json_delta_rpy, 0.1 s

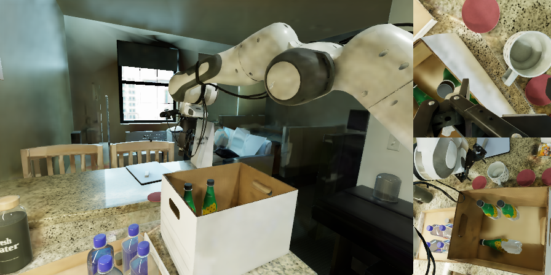R 763 156 314, 8 11 -99, 80 -60 0, 88. Camera -7 479 549, 86 -48 -19, -48 -87 4

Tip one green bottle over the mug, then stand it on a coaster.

{"arm": {"position": {"x": -24.7, "y": -2.5, "z": -5.0}, "rotation": {"roll": -0.6, "pitch": 1.7, "yaw": 4.8}}}
